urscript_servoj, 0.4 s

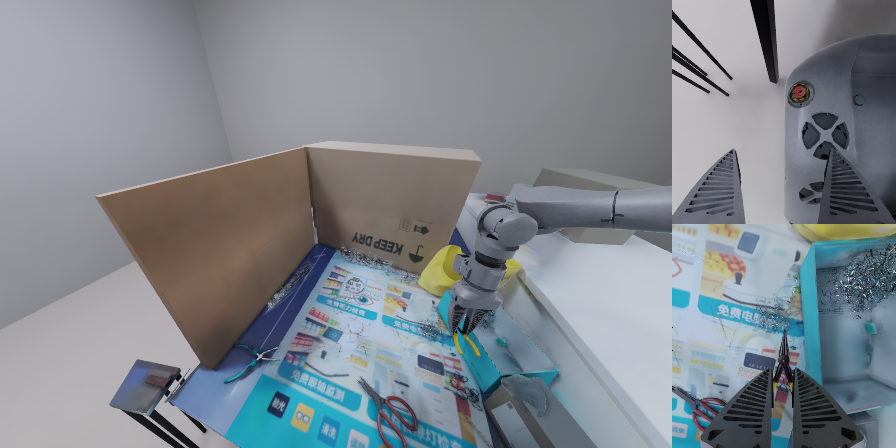R joints 77 -73 -146 -109 162 -51 -60, 373 -337 141, -8 0 -100, -10 -99 1, 27. L joints 106 3 -5 -97 -2 26 -5, 31 278 -290, 26 0 -97, 1 -100 1, 119. Base. Camera 46 23 667, 87 0 -49, 0 -100 1
servoj([1.3499, -1.2668, -2.5568, -1.9006, 2.8223, -0.8835, -1.0411]) # right
rq_move(197) # right
servoj([1.8505, 0.0553, -0.0878, -1.6919, -0.0386, 0.4548, -0.0883]) # left
rq_move(2) # left
set_base([0.000, 0.000, 0.0000])

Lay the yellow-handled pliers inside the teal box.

servoj([1.5166, -1.3377, -2.5949, -1.7235, 2.6985, -1.3107, -0.9523]) # right
rq_move(255) # right
set_base([0.000, 0.000, 0.0002])
